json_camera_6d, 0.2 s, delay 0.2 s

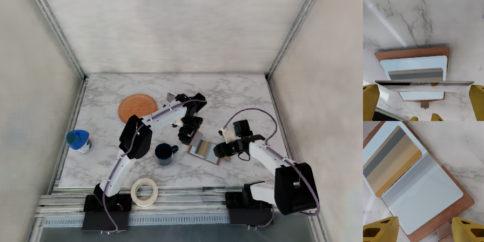R 188 141 994, -43 25 87, 85 -22 48, 49. L 58 71 1009, 21 60 77, 48 -75 46, 84. Camera 970, 2 -51 -86
{"right": {"position": [0.188, 0.141, 0.994], "rotation": [-0.310, -0.943, 0.117, 0.847, -0.218, 0.485], "gripper": 0.049}, "left": {"position": [0.058, 0.071, 1.009], "rotation": [-0.853, -0.272, 0.445, 0.478, -0.749, 0.459], "gripper": 0.084}}

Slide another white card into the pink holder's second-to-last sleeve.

{"right": {"position": [0.200, 0.155, 0.989], "rotation": [-0.624, -0.778, -0.069, 0.640, -0.559, 0.527], "gripper": 0.050}, "left": {"position": [0.058, 0.071, 1.009], "rotation": [-0.853, -0.272, 0.445, 0.478, -0.749, 0.459], "gripper": 0.079}}
